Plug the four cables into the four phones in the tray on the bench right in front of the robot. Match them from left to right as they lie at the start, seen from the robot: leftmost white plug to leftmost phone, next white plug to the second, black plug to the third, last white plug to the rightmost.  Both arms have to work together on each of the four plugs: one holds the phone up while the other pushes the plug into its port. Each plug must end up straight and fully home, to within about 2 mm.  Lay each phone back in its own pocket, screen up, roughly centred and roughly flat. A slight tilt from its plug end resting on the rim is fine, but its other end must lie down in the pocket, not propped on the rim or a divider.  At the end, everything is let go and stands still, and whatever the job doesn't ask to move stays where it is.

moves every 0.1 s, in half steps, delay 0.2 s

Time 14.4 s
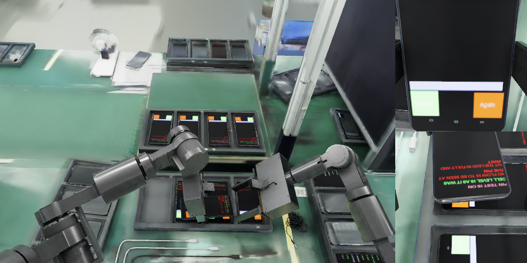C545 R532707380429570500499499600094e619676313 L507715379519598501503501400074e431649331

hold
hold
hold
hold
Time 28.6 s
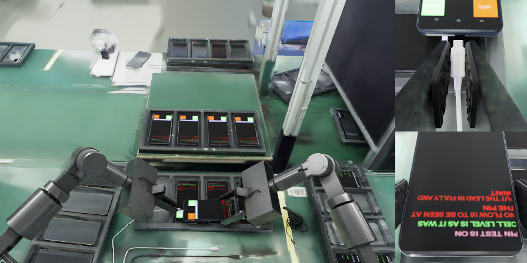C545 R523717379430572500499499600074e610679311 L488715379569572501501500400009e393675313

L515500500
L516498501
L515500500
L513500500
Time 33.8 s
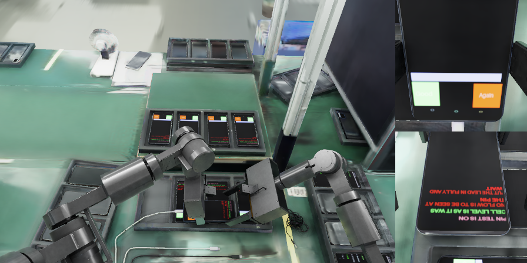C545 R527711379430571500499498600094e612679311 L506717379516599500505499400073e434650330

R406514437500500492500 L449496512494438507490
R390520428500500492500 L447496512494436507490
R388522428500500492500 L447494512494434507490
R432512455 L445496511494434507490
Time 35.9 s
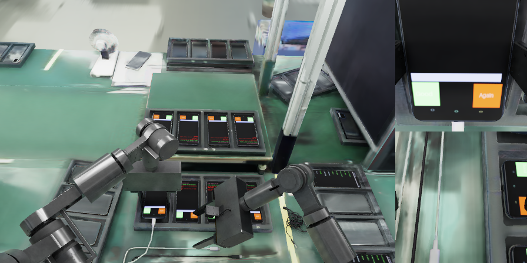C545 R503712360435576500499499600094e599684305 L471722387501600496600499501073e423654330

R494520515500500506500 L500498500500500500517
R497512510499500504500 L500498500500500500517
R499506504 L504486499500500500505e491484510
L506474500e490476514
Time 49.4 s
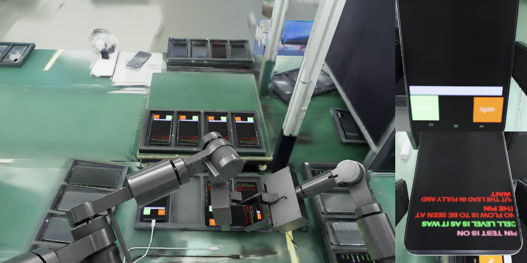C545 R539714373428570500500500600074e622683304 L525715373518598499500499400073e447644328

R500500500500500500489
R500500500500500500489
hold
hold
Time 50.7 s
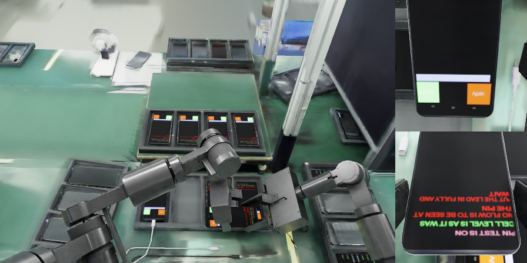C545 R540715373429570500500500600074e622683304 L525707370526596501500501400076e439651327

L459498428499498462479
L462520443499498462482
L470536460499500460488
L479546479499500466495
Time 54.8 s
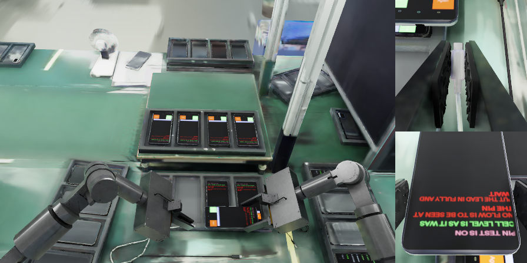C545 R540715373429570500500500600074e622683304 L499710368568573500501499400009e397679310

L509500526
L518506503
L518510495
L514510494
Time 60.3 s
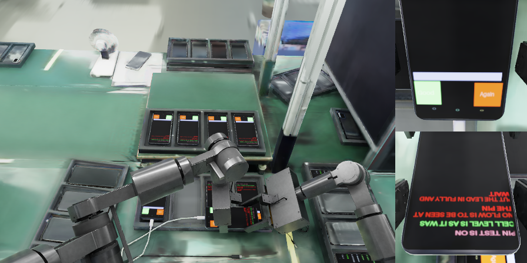C545 R540716373429570500500500600074e622683304 L523716373513599500499500400075e449641329

L500500500500500500489
L500500500500500500489
L500500500500500500489
hold
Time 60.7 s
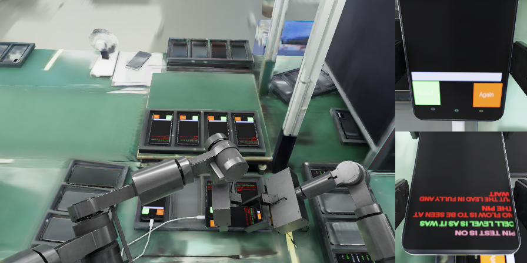C545 R540716373429570500500500600074e622683304 L523716373513599500499500400074e449641329

hold
R500500500500500500509
hold
R500500500500500500516
R500500500500500500516
R521480500500500500505
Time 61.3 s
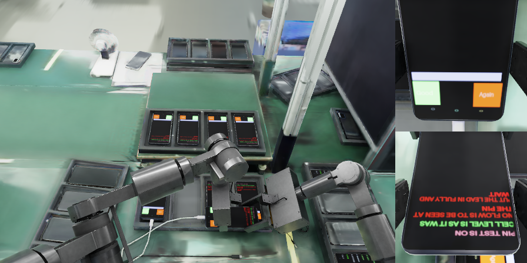C545 R540715373429570500500500600085e623683304 L523716373513599500499500400074e449641329

R539462501
R544460507495508496500 L486498506498476501490
R539466509492516491500 L473496515496454505490
R522486517486536483500 L465498519496444505490e500518492
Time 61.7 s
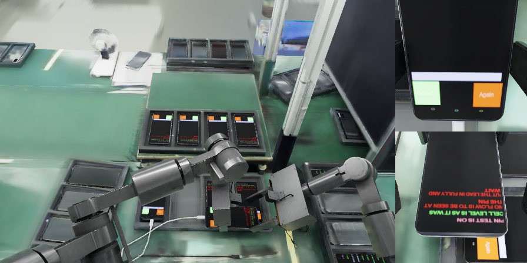C545 R545709373429570500502502600090e625682305 L522716373513599500507499400074e448642329

R508506523480554477500 L461496520496436505490e498520491
R502510523478556477500 L460496517494434507490
R502510523478556477500 L461496520494436507490
R501508525478556475500 L460494522496436505490
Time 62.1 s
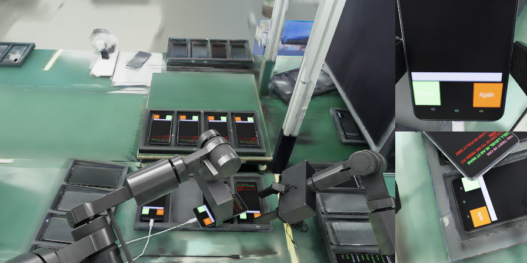C545 R549708378442581512537513592090e623680308 L514716377508600501552497414074e447645328

R501508525478556475500 L461494520496436505490
R499508525478556475500 L461494520494434505490
R500508523476556476500 L461494520494434507490
R500506523476556476500 L463494520496436507490e489472516
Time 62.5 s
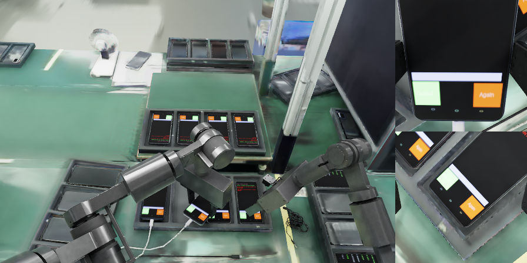C545 R549710383465592517575517564090e613676314 L505715381503600500587497450074e446643329

R500506523478556475500e417454536 L463494520496438505490e484470518
R498506522478554475500e413448533 L471510514497456503490
R498506522476556476500 L480524511497470503490
R497502516482542482500 L492530506498484501490
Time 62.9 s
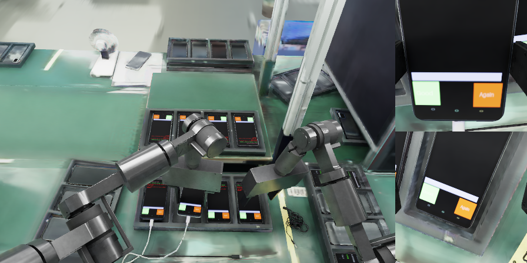C545 R550713387489599508597509523090e598666321 L497715386499600497600501492074e445640331

R495500511491526489500 L499530504
R498500506495512494500 L501522502
L499514502e494494505
L499506502e492492506
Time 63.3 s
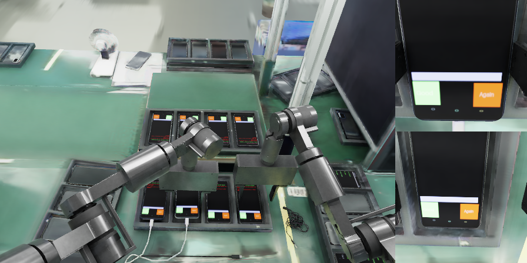C545 R549714389499600500600501501090e588657326 L496721386499600496600501499074e446639331

Re491502495
Re491502495
hold
hold
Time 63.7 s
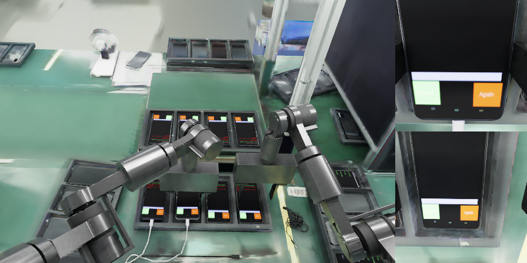C545 R550713390499600500600501501090e587657326 L497722387499600496600501499074e446638332

hold
hold
L500498500500500500509
hold
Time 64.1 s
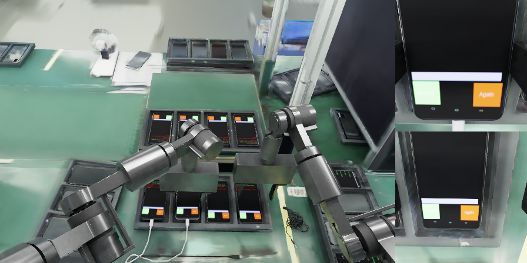C545 R550713390499600500600501501090e587657326 L497722387499600496600501499074e446638332

L500498500500500500520
L502498501500500500520
L500480500500500500506
L500462500
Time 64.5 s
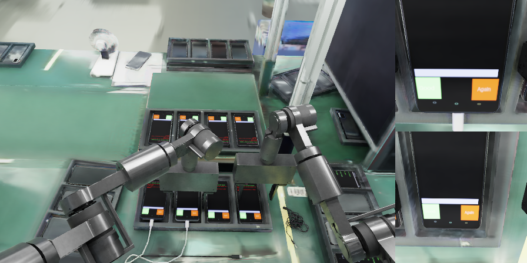C545 R550713390499600500600501501090e587657326 L496721387499600496600501499094e445638332

L507468492508518494500
Re487502494 L514478481515536486500
Re485502494 L515492469518550480500
L516500465521556479500
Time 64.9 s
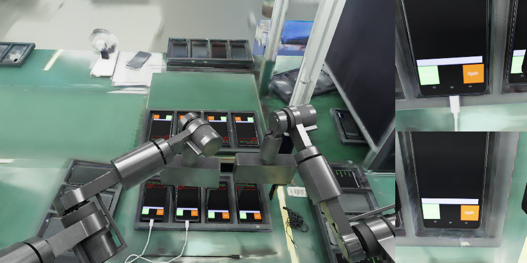C545 R550713390499600501600501501090e586657326 L499714385505600502599495485094e438643332

R473504500 L516498465521558477500
R446508501 L519498464521558477500
R415510500 L519498464521556477500e444566465
R398512499 L518498466521558477500e454566457
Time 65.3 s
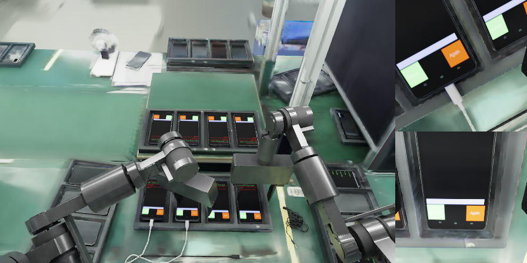C545 R544714390499600500600501501090e581654325 L503712378525596512581486443094e422658328

R402510499 L521498464521558477500
R415512498 L519498464521556477500
R450504500 L519496464521556477500e462540466
R478502491 L521498464521556477500e474538467
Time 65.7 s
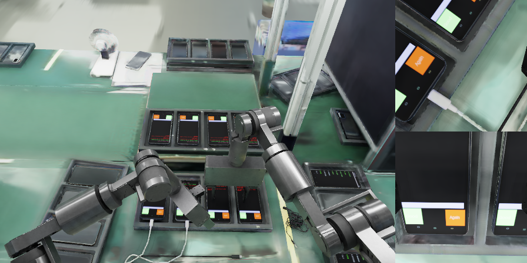C545 R526717391499600501600501499090e569647325 L508711371547588512545489411094e411668322

R497502495 L527502466519552478500
R497502495 L527504472518550480500
R499500498 L529512488510530488500
L529520502501508496500e532514489
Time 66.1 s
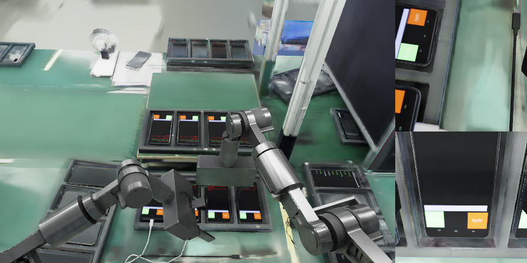C545 R523717390499600500600501500090e563643323 L514711364563578502503501400094e406674317

R499508498 L518518501e530520482
R499516498 L504514493
R500516500 L496514493
R500514500 L495514494
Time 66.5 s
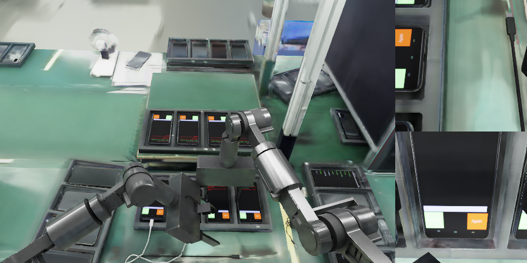C545 R523718390499600500600501500090e563643323 L517715363565576500500501400094e408676315

R501508498 L497508497
hold
hold
hold
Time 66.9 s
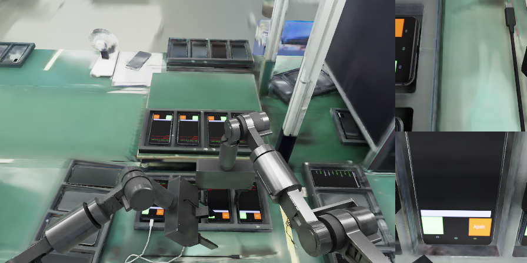C545 R522720390499600500600501500090e563643323 L516717362564576500500501400094e407677314

hold
R498504501 L498508499
R496508501 L494516498
R496508499 L492520493
R498506499 L491520489
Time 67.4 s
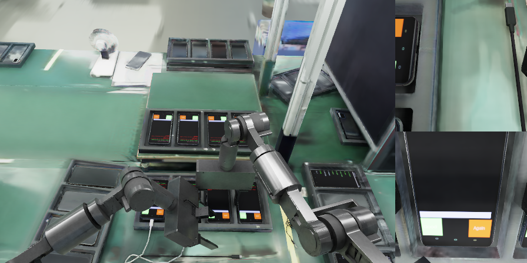C545 R522721390499600500600501501090e563643323 L516718362565576500499501400094e407678313

R500508500 L492518485e499522475
R500508500 L495514482e502524473
Re492490498 L500512487
Re492490498 L501512498
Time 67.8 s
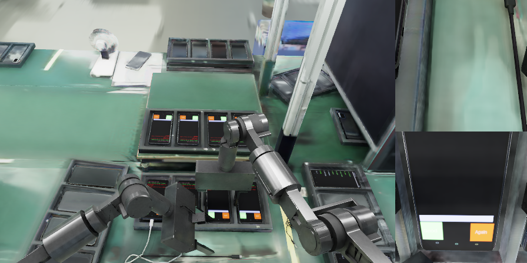C545 R522722390499600500600501500090e562643323 L514722360564577501500501400094e406680310

L500508500
hold
hold
hold
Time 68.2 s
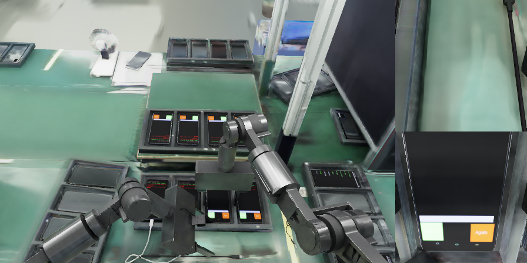C545 R522722390500600500600500500090e561642322 L514723360565576501500502400094e406682309

L499498504
L498498506
L500498508
L499498510
L499500510
L500500513
L500500513
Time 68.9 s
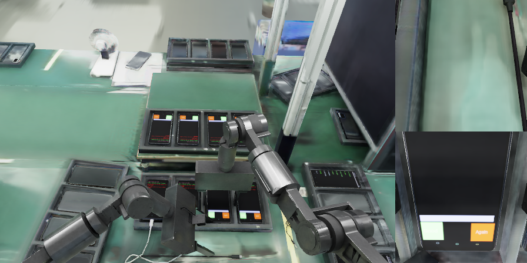C545 R522722390500600500600500500090e561642322 L514723360565576500499501400093e407681310

R500500500 L500500500
L500500500
R500500500 L501502504
R501498498 L501496502
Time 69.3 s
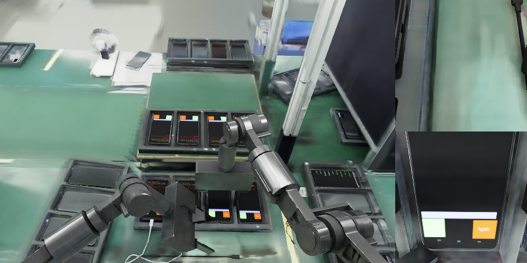C545 R522722390500600500600500500090e561642322 L514723362565576500499501400093e407680310

R501496498 L500498500
hold
hold
hold
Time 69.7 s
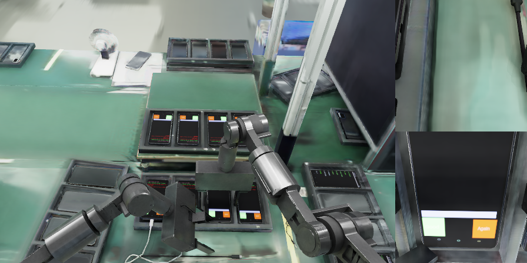C545 R522722390499600500600501501090e561643322 L514723362565576500499501400093e407680310

R498504499 L499500496
R498506499498502499500 L501500490
L501500488
L501500488
L507500492
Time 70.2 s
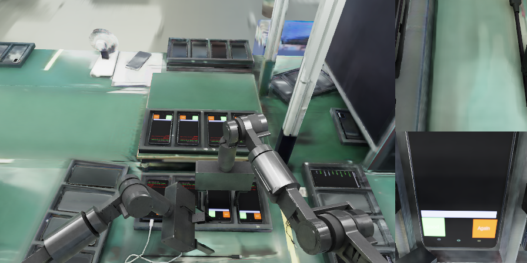C545 R522722390500600500600500500090e561642323 L514723361565576501500501400093e407681310

L514500496
L517500499
L521500500
L512500508e519502499
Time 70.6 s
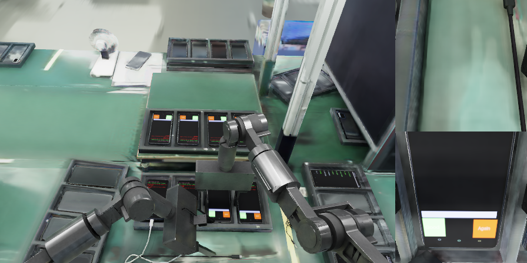C545 R522722390500600500600500499090e561641323 L516723360564577501500501400093e408681309

L503498518e514498502
L502498513
L502498507
hold
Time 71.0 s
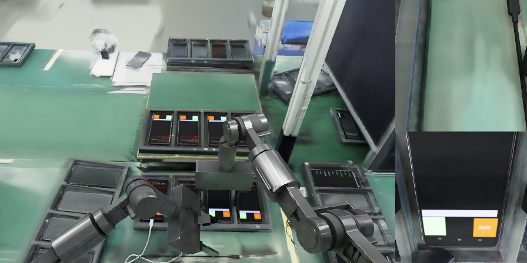C545 R522722390499600500600501499090e561641323 L518724361564577500499500400093e411681309

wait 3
L499498502
L499496504
L501488504
L501480502
L501476504
